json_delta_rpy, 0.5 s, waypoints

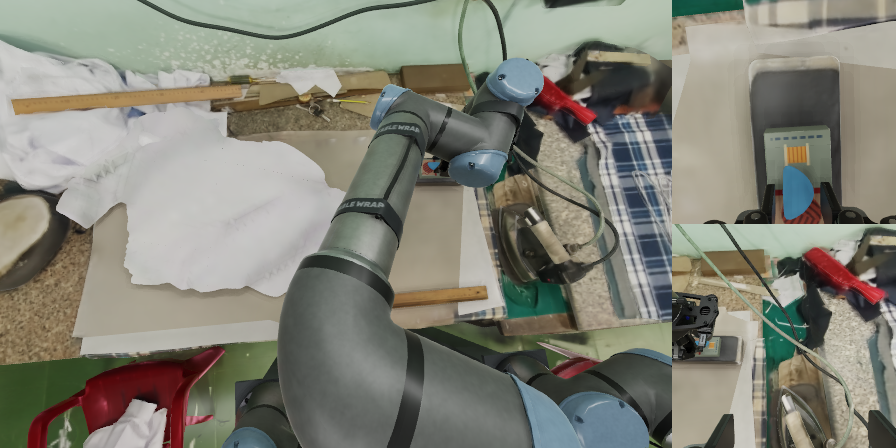R 370 -378 420, 48 -2 -87, -3 -100 0, 88. L 568 -161 70, 1 -1 -100, -100 9 -1, 34. Camera 291 159 748, 20 -6 -98, -9 -100 4

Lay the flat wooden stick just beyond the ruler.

{"left": {"position": {"x": 15.5, "y": 2.3, "z": 23.8}, "rotation": {"roll": -7.0, "pitch": 0.5, "yaw": 2.8}}}
